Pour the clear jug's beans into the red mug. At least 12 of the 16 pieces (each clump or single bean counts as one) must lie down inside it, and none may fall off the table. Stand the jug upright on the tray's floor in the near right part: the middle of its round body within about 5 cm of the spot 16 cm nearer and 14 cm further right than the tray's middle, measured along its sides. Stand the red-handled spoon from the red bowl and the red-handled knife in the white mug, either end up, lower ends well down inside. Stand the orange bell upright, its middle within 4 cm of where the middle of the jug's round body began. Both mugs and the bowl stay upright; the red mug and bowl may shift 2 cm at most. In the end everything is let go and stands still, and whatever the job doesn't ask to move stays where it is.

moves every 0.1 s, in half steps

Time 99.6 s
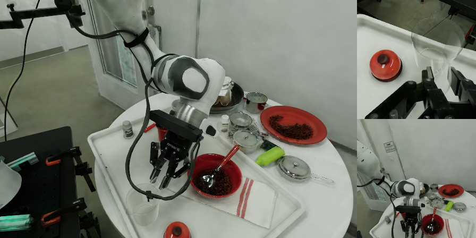C537 R486617334457571444418496558024e436480357

R523528486494490494490
R521526488494492494490
R522526490495494493490
R524528490495494491490
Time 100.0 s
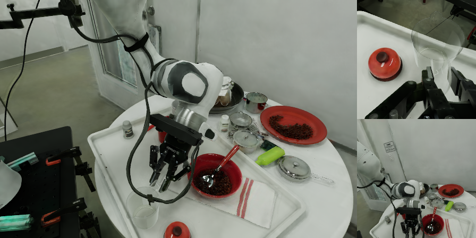C537 R485620333458571444417496556024e437482357

R524526490495494491490
R524524490495496491490
R524520490495496491490
R524518490495496491490
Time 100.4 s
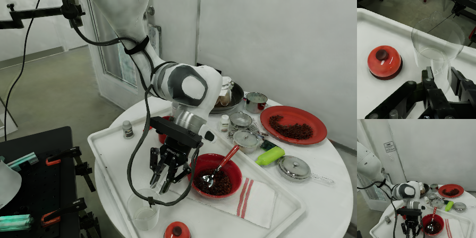C537 R486622333458571443417496556024e437483358

R522514490495496491490
R522514490495496491490
R522512490495496491490
R522512490495496491490
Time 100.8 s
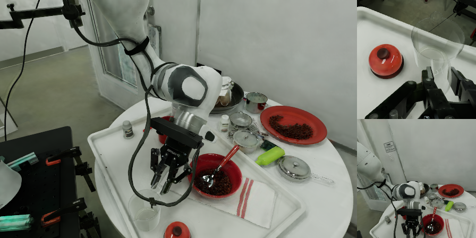C537 R486622333459571443416496555024e438483358

R518510492495498493490
R512506492494500494490
R508502493496502495490
R503500497
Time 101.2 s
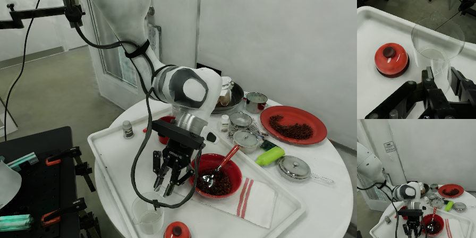C537 R488623332462571441416499554024e438484358

hold
hold
hold
hold
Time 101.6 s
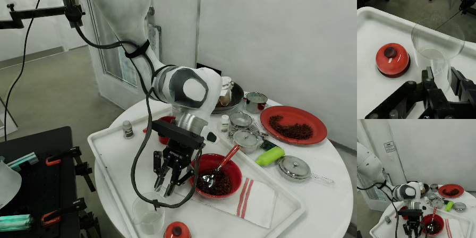C537 R489623332462571441416500555024e438484359

R498500501500500500526
R498500501500500500526
R498500501500500500526
R498500501501500502518
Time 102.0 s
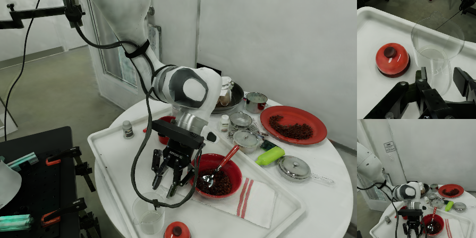C537 R489623332462571441416500555043e438485359

R498500501501500502510
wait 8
R501494504
R502490506
R509474514
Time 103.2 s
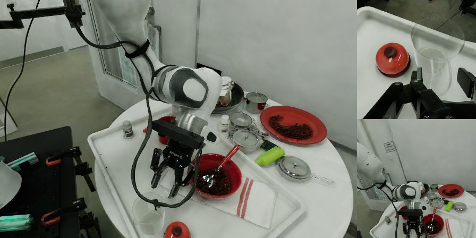C537 R489623332462571441416500555049e438484359

R514458523
R518446521504508499500
R520438521508516497500
R516444503513528493500
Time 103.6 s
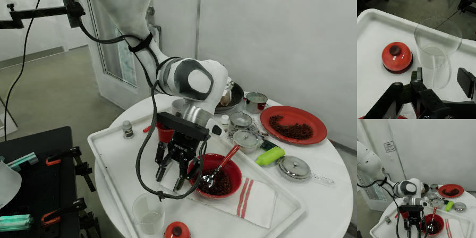C537 R492618335461572443418501557049e437483358

R514454485518538490500
R512468468519546487500
R509478459520550485500
R511488460519552483533
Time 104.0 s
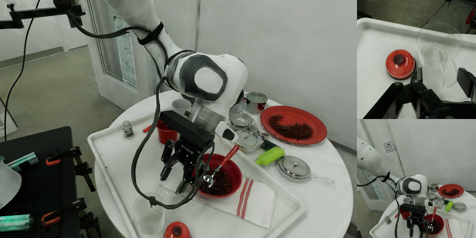C537 R495614330455579458432500573051e438480352

R513496466518552479533
R514504468515552478530
R513508470513552476521
R513512470512552475513
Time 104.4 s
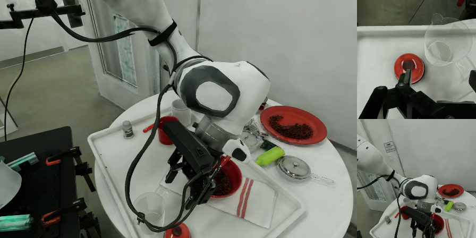C537 R498616323454585475452500588079e439479345

R510514469510552473505
R510514467510552473500
R508514468508552474500
R504506480505538479500
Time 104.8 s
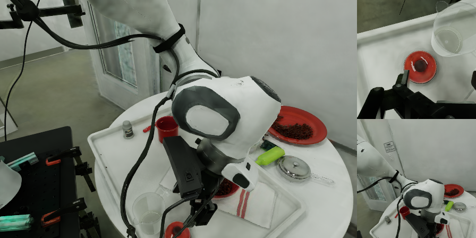C537 R501620317460591489474500597082e440479340

R503504484504536482500
R502502489502534482500
R503502490502532482500
R500500489501526485500
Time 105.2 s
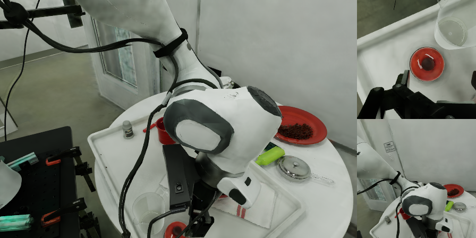C537 R502622314466594495488501599082e440479338

R499498490502524487500
R499496492502524487500
R501496491502524487500
R501496491502522489500
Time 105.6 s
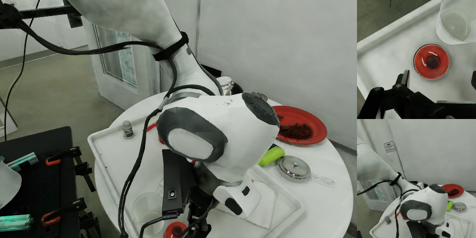C537 R503623312470595498497501600082e440479336

R499494492502518489500
R498494494501516491500
R496492499502512493500
R494490502502510493500
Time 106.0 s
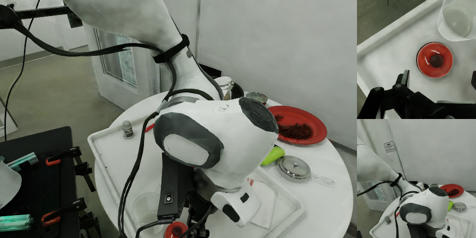C537 R503624311472596500502501600082e440479335

R495488504502508495500
R495488504501508496500
R495488504501508496500
R495490504501506496500
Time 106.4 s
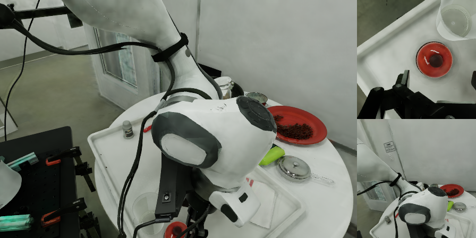C537 R503623311473596500504501600082e439478335

R497492503
R497496503
hold
hold
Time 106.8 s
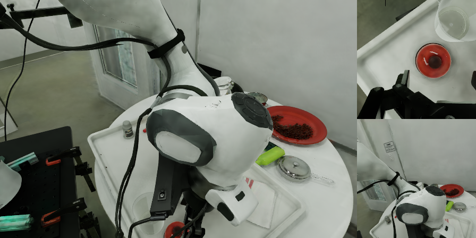C537 R502622311474597501506501600082e438476335

R503504501
R503504501
R504502499
R503502497
R503502497
R504502499
R504502499
R504502499
R504502499
R504502499
R504502499
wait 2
R499504498
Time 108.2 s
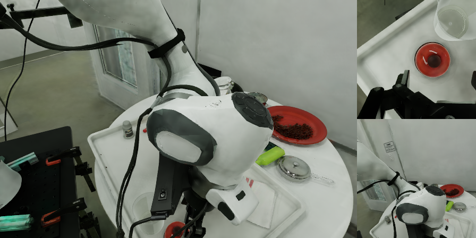C537 R503622311475597501506500600082e438476335

R499504498
hold
hold
hold
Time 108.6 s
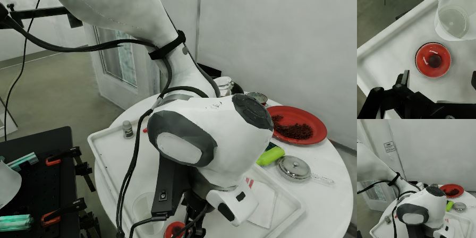C537 R503623311474597501506501600082e439477335

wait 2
R496506499
R494512500
R487536500
R485554501
R485552501
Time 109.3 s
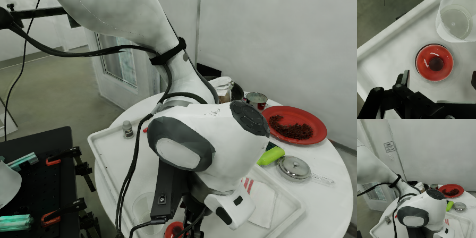C537 R502627311473596500506501600082e440479335

R485552501
R485546501
R488540502
R490534501
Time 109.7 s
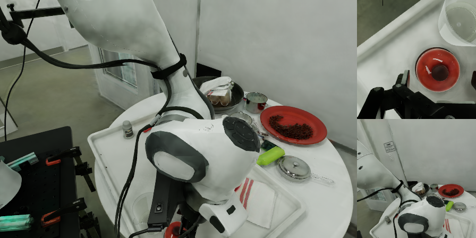C537 R500634311473596500507502600082e443482335

R492526501
R492520501
R494518502
R494518502503496497500
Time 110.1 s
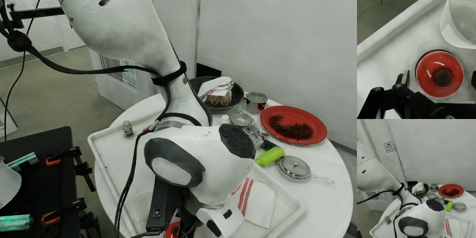C537 R499637311473596500507502600082e445484335

R494518502
R494516500
R494514500
R496510499
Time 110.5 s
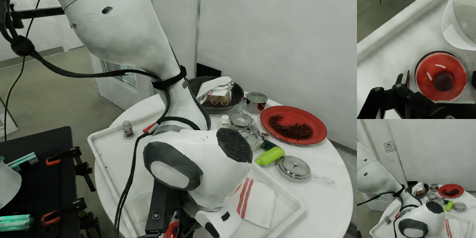C537 R498639311473596500506502600082e446485335

R496506501
hold
hold
hold
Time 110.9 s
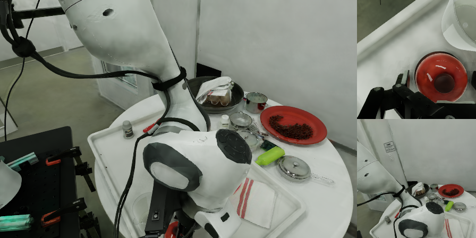C537 R498640311473596500506502600082e446486335

R498500501503498497460
R496500501504498499460
R496500499502498499460
R496500499502500499460
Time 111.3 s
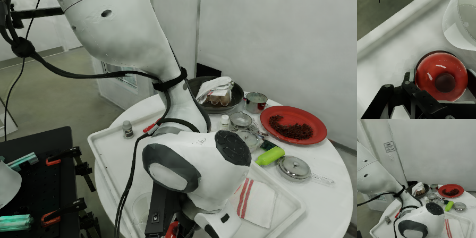C537 R499640311474597501505500600066e446486335

R496500501500500500460
R496500501500500500460
R496500501500500500460
R496500501
R496500501
R496500501
R496500501
R497494499
R499488498
R502460495
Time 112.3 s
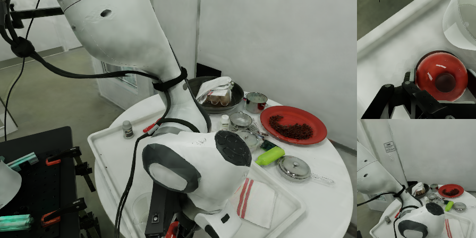C537 R499640311474597501505500600066e445485334

R506432492
R507388489
R500352489
R485328501
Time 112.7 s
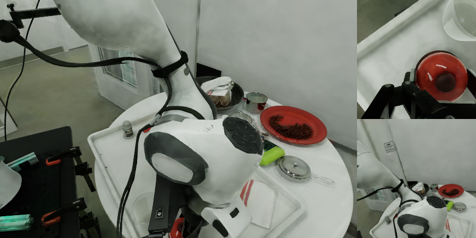C537 R502629309476597502505499600065e441479333

R472318512498502505490
R465364516498504505490
R444384539496508506490
R425400554496512506490
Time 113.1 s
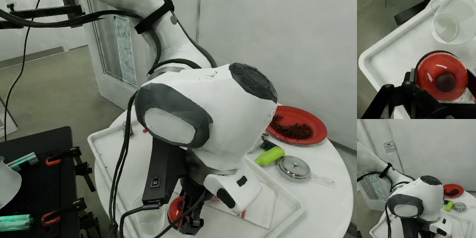C537 R501609312477597503505498600065e429468332

R413422566494514508490
R409436574496516506490
R407448575496516506490
R425460552496512506490
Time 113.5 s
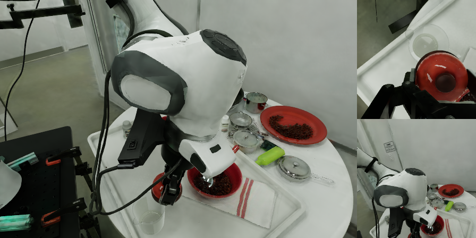C537 R491602323475597505511498599065e419461333

R427468551495512504490
R428476555495514504490
R425480564494516502490
R436482554494514500490
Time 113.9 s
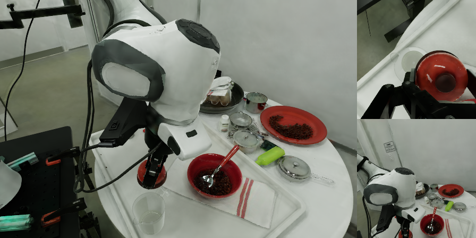C537 R482601331474596506516498599065e412458333

R438486558494514500490
R436492558494514500490
R431496564496514499490
R444496551496512499490
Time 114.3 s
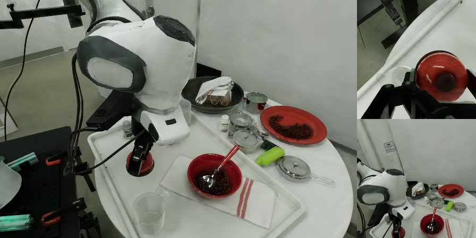C537 R474602340473596506521499598065e407456333

R448512550497512499490
R450528551497514499490
R449540554497516499490
R454558550496514499490
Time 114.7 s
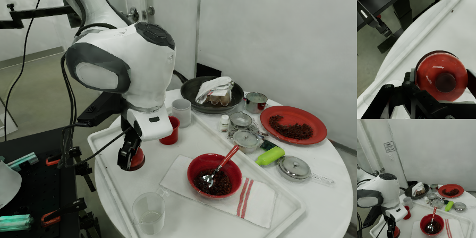C537 R467606348474596508525499597065e406456334

R462574543496512501490
R470586536496510501490
R481572524496508501490
R486578515496504501490
